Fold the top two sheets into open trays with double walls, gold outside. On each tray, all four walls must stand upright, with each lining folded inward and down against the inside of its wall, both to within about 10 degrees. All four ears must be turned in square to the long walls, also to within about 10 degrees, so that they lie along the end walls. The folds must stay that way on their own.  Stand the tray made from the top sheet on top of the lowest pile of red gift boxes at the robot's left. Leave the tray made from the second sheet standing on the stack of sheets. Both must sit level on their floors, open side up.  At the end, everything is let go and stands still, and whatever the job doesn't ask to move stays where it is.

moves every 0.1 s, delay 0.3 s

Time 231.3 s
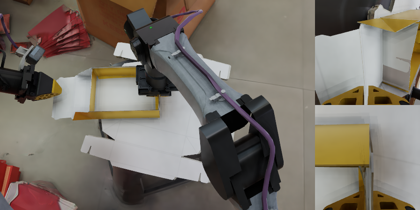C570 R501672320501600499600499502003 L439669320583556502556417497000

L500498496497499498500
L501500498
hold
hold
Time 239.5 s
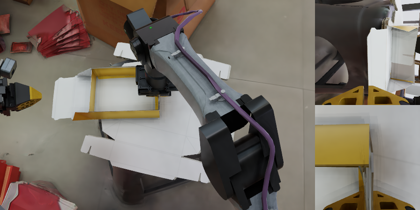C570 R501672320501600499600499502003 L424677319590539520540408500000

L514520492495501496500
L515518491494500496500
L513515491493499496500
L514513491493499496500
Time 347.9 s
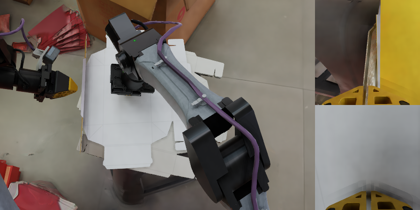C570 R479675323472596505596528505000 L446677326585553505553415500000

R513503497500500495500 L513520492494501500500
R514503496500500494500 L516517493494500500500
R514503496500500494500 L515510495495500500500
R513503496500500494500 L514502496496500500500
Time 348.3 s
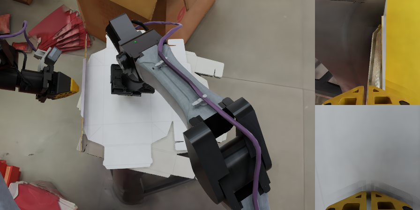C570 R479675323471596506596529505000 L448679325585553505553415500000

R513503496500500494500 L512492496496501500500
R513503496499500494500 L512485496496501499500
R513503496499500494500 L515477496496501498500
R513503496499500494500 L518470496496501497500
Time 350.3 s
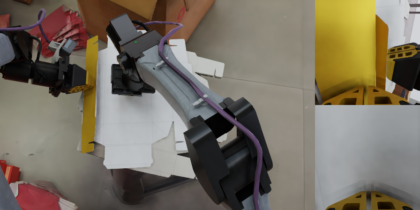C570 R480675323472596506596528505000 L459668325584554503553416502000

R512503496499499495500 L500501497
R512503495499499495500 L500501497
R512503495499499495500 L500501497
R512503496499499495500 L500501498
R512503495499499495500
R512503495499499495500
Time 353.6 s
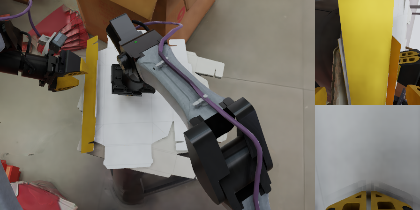C570 R480675323472596506596528505000 L452669330584554502554416503071

R512503495499499495500 L510506501
R512503496499499495500 L510504502
R512503495499500495500 L508502502
R512503495499500495500 L508500502
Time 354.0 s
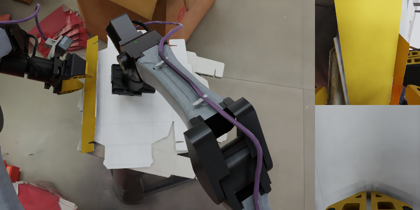C570 R480675323472596506596528505000 L455672329584554500554416503071

R512503496499500495500 L508497503
R512503495499499495500 L507496503
R512503495499499495500 L506494503502498499500
R512503495499500495500 L504494503503498499500
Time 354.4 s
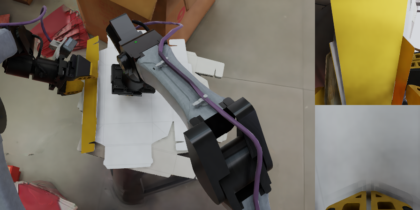C570 R480675323472596506596528505000 L457673329584554500554416505071

R512503496499500495500 L504493503503498499500
R512503496499500495500 L503493503503498499500
R512503496499499495500 L503492503503498499500
R512503495499499495500 L503491503503499499500
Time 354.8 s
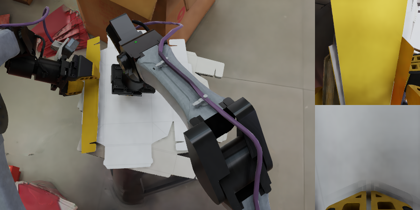C570 R480675323472596506596528505000 L458674329584554500554416505071

R512503495499499495500 L502491503503499499500
R512503495499500495500 L501492503503499499500
R512503495499500495500 L501494503
R512503496499500495500 L500494503
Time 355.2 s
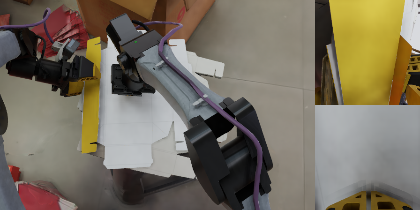C570 R480675323472596506596528505000 L459673329584555501555416505071

R512503496499499495500 L500494503
R512503495499499495500 L501494503
R512503495499500495500 L501494503
R512503496499500495500 L501494503
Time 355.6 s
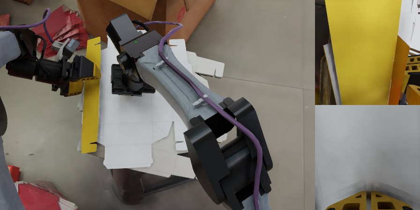C570 R480675323472596506596528505000 L459673329584555501555416505071

R512503495499500495500 L500494503
R512503495499500495500 L500494503
R512503495499500495500 L499497502
R512503495499500495500 L497500502
R512503496499500495500 L492500502
R512503495499500495500 L488499501
R512503495499500495500 L489499501
R512503495499499495500 L487498501
R512503495499499495500 L487498499
R512503495499500495500 L486499497
R512503495499499495500 L488500495497501500500
R512503495499499495500 L490500493496502500500
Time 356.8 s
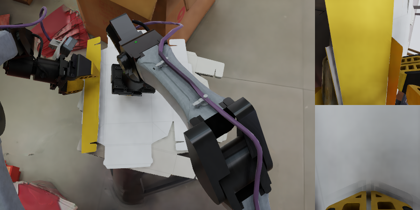C570 R480675323472596507596528505000 L457672330584554504554416502072

R512503495499499495500 L492500491495502501500
R512503495499499495500 L493506489494502502500
R512503495499499495500 L493510488493502503500
R512503495499499495500 L492512489494502503500
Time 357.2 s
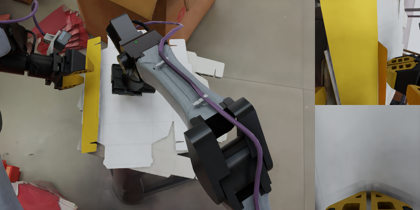C570 R480675323472596507596528505000 L455668332586551506551414500072

R512503495499500495500 L492512489494502503500
R512503495499499495500 L492513489494502503500
R512503495499499495500 L492513489494502504500
R512503495499499495500 L493514490494502504500
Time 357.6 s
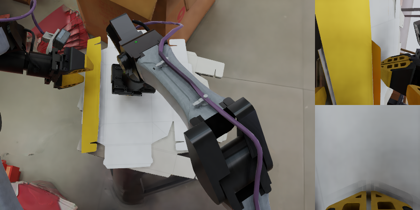C570 R480675323472596507596528505000 L456667332586551506551414500072

R512503495499500495500 L495515491495502504500
R512503495499500495500 L497514493496502503500
R512503495499499495500 L499513495496501502500
R512503495499499495500 L500512497497501501500
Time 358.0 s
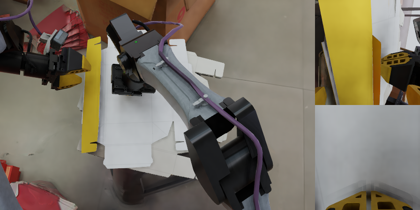C570 R480675323472596507596528505000 L454667331585552504552414501072

R511503495499499495500 L500511498
R512503495499500495500 L500509499
R512503495499499495500 L501505499
R512503495499499495500
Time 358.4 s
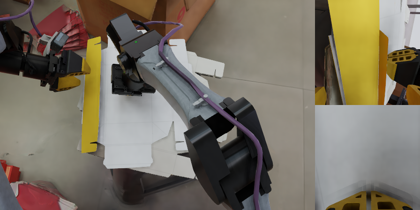C570 R480675323472596507596528505000 L453669330584554502554416502072

R511503495499499495500
R511503495499499495500
R512503495499500495500
R512503495499499495500
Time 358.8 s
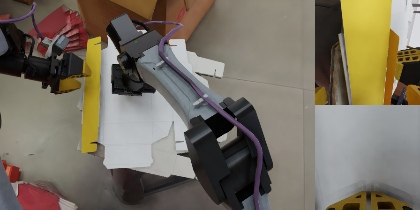C570 R480675323472596507596528505000 L453670329584554501554416503072

R511503495499499495500
R512503495499500495500
R512503495499500495500
R512503495499500495500
R512503495499499495500
R510503495499499495500 L500498500
R509503496499500495500 L500497500
R507502497499499495500 L500497500
R506502498499500495500 L500497500
R506502498499500495500 L503497499
R506502498499500495500 L505497499
R507502498499500495500 L507497498
R507502498499500495500 L508497498
R507502498500500496500 L509496498
R507502498500500496500 L511495500
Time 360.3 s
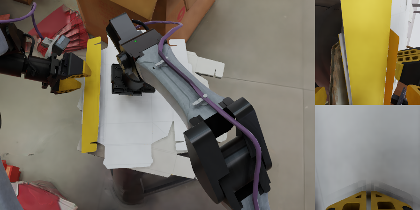C570 R480675323472596506596527505000 L453670329584554501554416503072

R507502498500500496500 L512493502
R507502498500500496500 L512490503503499500500
R507502498500500496500 L510488504504498500500
R507502498500500496500 L509486504505498500500
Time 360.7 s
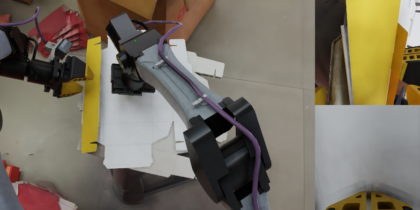C570 R480675323472596506596527505000 L455672327585553499553416506072

R506502498500500496500 L509485505505498500500
R506502498500499496500 L508484506506499500500
R506502498500499496500 L507484506506499500500
R507502498500500496500 L506485505505499500500
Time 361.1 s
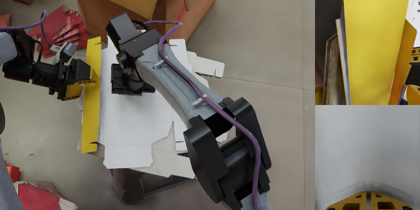C570 R480675323472596506596527505000 L458673326584553499553416507072

R506502498500500496500 L505484505505499500500
R507502498500500496500 L505484505505499500500
R507502498500500496500 L505484505505499500500
R507502498500500496500 L505484505505499500500
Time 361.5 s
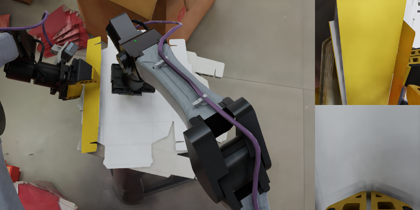C570 R480675323472596506596527505000 L458673326584554499554416507072

R506502498500500496500 L505485505504499500500
R506502497500499496500 L505485505504500499500
R506502498500500496500 L504485505503499498500
R507502497500500496500 L504485505503499497500
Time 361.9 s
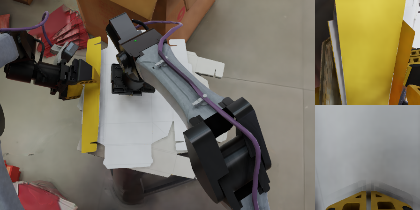C570 R480675323472596506596527505000 L458673326583555500555417506072

R507502497499499496500 L503485504502499496500
R506502496499499496500 L503485503501499496500
R507503496499499496500 L503486502501499496500
R506504496499499496500 L503488502501499496500
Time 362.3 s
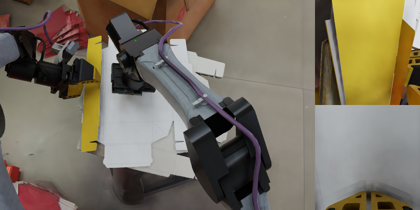C570 R480675324473596507596527505000 L458673327582557501557418504072

R507505496499499496500 L503490501500499496500
R507505495499499496500 L503491501500499496500
R507505495499499496500 L503492501499499496500
R507506495499499496500 L503493500499499496500
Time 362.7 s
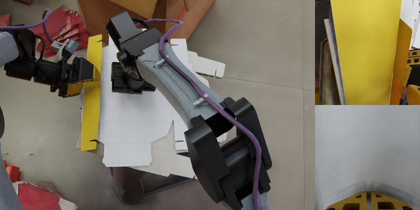C570 R480674324472596507596527505000 L459672327582557502557418503072

R507506495499499496500 L502493500499499496500
R507507495498499495500 L503494500499500497500
R507507495498499495500 L503495500
R507507495498499495500 L502496499
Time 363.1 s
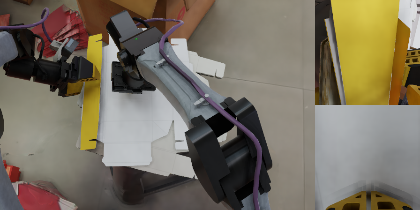C570 R480674324472596507596527505000 L459671328583556502556417503072

R507509494498499495500 L502499498
R507510494498499495500 L502501497
R507510494498499495500 L502501497
R508510493498499495500 L500509495
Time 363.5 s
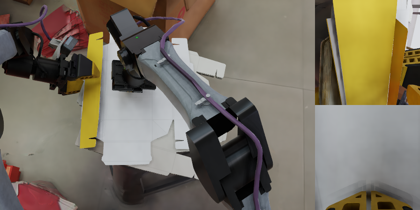C570 R480673325472596508596527505000 L459670328583555503555417503072

R509510493498499495500 L497517493
R509511493498499495500 L492517494
R510511492498499495500 L487516495
R510511492498499495500 L482515499
R510512492498499495500 L477514504497499500500
R509514492498499495500 L477516514496499501500
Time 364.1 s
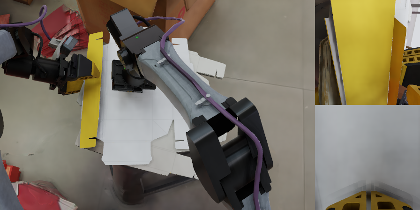C570 R480673325472596508596528505000 L459669328584554503554416500072

R509517491497499495500 L477521520497499502500
R509518489496499494500 L478524522497499503500
R509518485494498494500 L480526516498499504500
R509519482493498494500 L483528513498499504500
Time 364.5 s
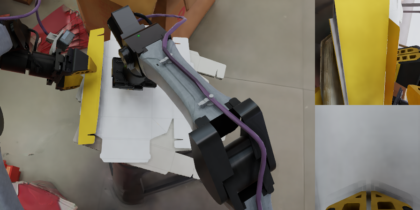C570 R480671327471595512596529505000 L457665332586551502551414501072

R508519480492498494500 L485530512499500505500
R508519479492498494500 L486530514499500505500
R508519478492498494500 L487531513500500505500
R505507483494498496500 L486547506496501509500
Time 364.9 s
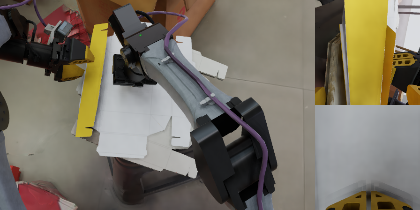C570 R481671329471595514596529505000 L456664336587550501550414503072

R503502486496498496500 L484562501492501512500
R503502486496498496500 L483568502492502514500
R503502486496498496500 L482572501492502514500
R503502486496498496500 L483576498492503515500
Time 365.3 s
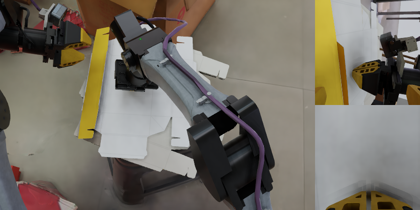C570 R482675327473596511596527504000 L457653342590542507542409499072

R503502486496498496500 L483577495491503515500
R503502486496498496500 L483576495492503515500
R503502486496498496500 L483576496493503515500
R503502486496498496500 L483576496493503515500
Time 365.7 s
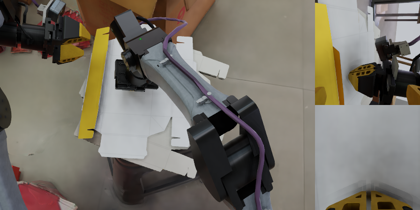C570 R482675327473596511596527504000 L457652343591542508542409500072

R503502486496498496500 L483573496494503515500
R503502486496498496500 L483565497496503516500
R503502486496498496500 L485553498498504515500
R503502486496498496500 L488541498499504514500
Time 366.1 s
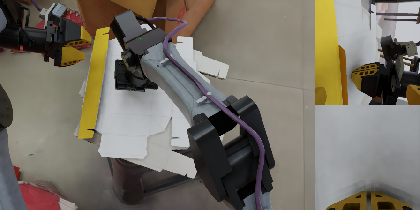C570 R482675327473596511596527504000 L457658343591542506541409504072

R503502486496498496500 L489531498500503512500
R503502486496498496500 L490519499502503511500
R503502486496498496500 L492511499501502508500
R503502486496498496500 L494506499500501506500
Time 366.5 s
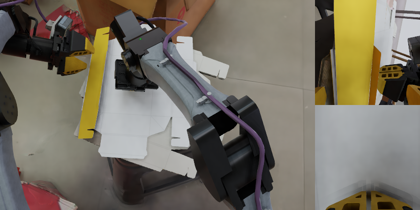C570 R482675327473596511596527504000 L456668342588547503547412505072

R503502486496498496500 L496503499500501503500
R503502486496498496500 L498500499
R503502486496498496500
R503502486496498496500 L501498500
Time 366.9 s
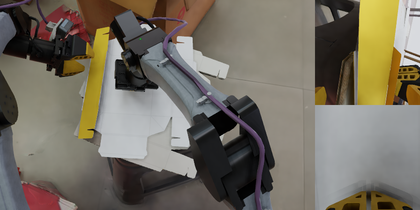C570 R482675327473596511596527504000 L454671342585553502553415503072

R503502486496498496500 L501497500
R503502486496498496500 L501497500
R504502486496498496500 L501497500
R503502486496498496500 L501497500
R503502486496498496500 L501498500
R503502486496498496500 L501497500
R503503486496498496500 L501497500
R503502486496498496500 L501498499
R503502486496498496500 L501498499
R503502486496498496500
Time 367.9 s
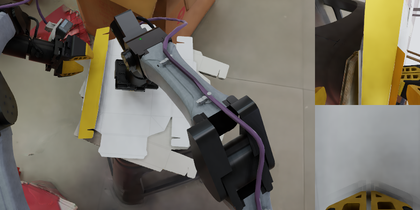C570 R482675327473596511596527504000 L453671342584554502554416503072

R503502486496498496500
R503502486496498496500
R503502486496498496500
R504502486496498496500
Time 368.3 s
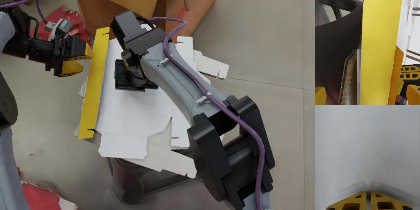C570 R482675327473596511596527504000 L454671342584554501554416503072

R503502486496498496500 L501498509506497500500
R503502486496498496500 L501497517510495500500
R503502486496498496500 L501497517510495500500
R503502486496498496500 L502491521510496501500
R503502486496498496500 L504485523509497501500
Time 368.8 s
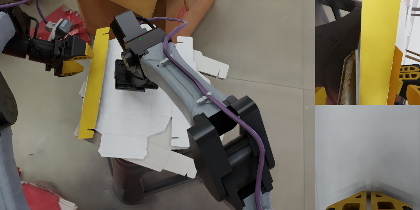C570 R482675327473596511596527504000 L454673342585553503553415503072

R503502486496498496500 L505483522507498502500
R503502486496498496500 L504483522507498502500
R503502486496498496500 L506486520506498501500
R503503486496498496500 L510492514504499501500
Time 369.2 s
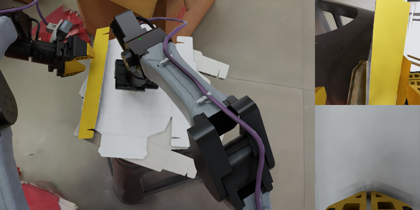C570 R482675327473596511596527504000 L454673345585552507552415502072

R503502486496498496500 L512494511503499501500
R503503486496498496500 L512494511504499501500
R503502486496498496500 L510494510504499501500
R503502486496498496500 L506494509504499501500
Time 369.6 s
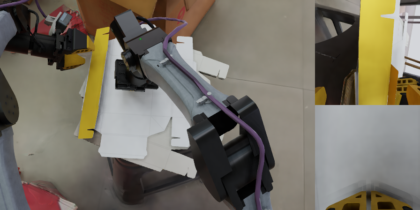C570 R482675327473596511596527504000 L455671348585553508553415501072

R503502486496498496500 L504494507504499501500
R503502486496498496500 L504494507504499501500
R504503486496498496500 L504494507504499501500
R503502486496498496500 L504494506504499501500
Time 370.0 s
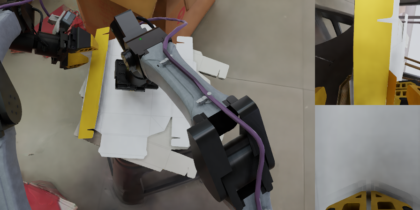C570 R482675327473596511596527504000 L456671349585553508553415501072

R503502486496498496500 L504493505504500501500
R503502486496498496500 L503491505504500501500
R503502486496498496500 L501489505504500501500
R503503486496498496500 L499490504503500500500
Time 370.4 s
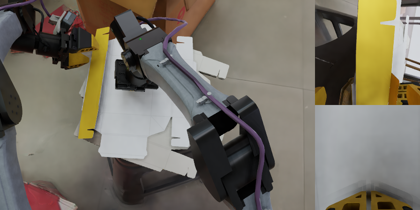C570 R482675327473596511596527504000 L457673349584553509553415501072

R503502486496498496500 L499494502
R503502486496498496500 L499499500
R503502486496498496500
R504502486496498496500 L502500499
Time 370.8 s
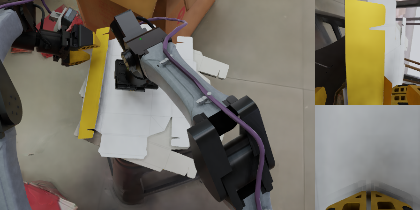C570 R482675327473596511596527504000 L458670351584553511553415498072

R503502486496498496500 L505501499
R503503486496498496500 L507500499
R503502486496498496500 L509501499
R503502486496498496500 L511500499
R503502486496498496500 L508499500
R503502486496498496500 L505499501
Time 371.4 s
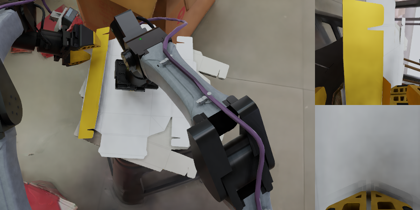C570 R482675327473596511596527504000 L459670350584553510553415499072

R503502486496498496500 L502499501
R503502486496498496500
R503503486496498496500
R503502486496498496500
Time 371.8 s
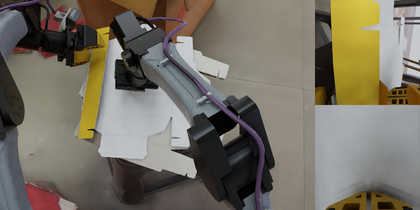C570 R482675327473596511596527504000 L461670350584553510553415499072

R503502486496498496500
R504502486496498496500
R503502486496498496500
R503503486496498496500
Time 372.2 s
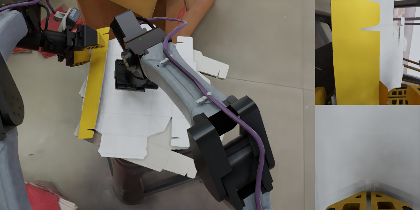C570 R482675327473596511596527504000 L461670350584553511553415499072

R503502486496498496500 L501498499
R503502486496498496500 L501495499
R503502486496498496500 L501492498
R503502486496498496500 L502490497
R503502486496498496500 L502491496500500500495
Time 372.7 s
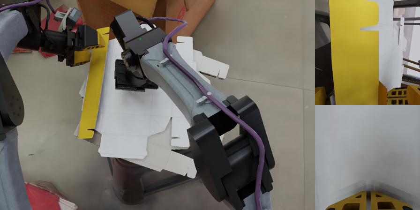C570 R482675327473596511596527504000 L461670350584553511553415499072

R503503486496498496500 L503493495499500500495
R503502486496498496500 L504494495499500500490
R503502486496498496500 L504493495499500500492
R504502486496498496500 L506493495499500500485
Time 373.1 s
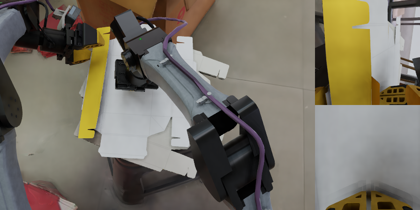C570 R482675327473596511596527504000 L461667350584553511553415497068

R504503486496498496500 L507492496499500500489
R503503486496498496500 L508494497499500500486
R503503486496498496500 L509496498499500500491
R503502486496498496500 L509497499499500500491
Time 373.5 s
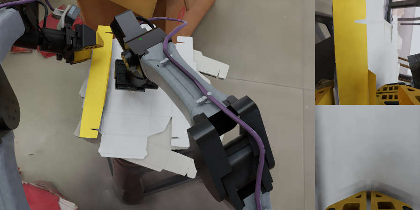C570 R482675327473596511596527504000 L462664348584553512553415497050

R503503486496498496500 L508498500
R503502486496498496500 L506499500
R503503486496498496500 L504500500
R503503486496498496500 L503500499
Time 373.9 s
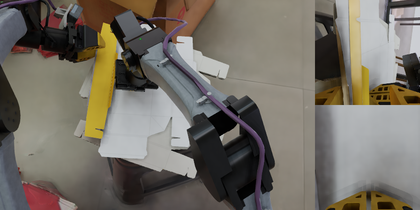C570 R482675327473596511596527504000 L464663348584553512553415498038

R503502486496498496500 L502501499
R503503486496498496500 L502501499
R503503486496498496500 L502501500
R503502486496498496500 L502501500
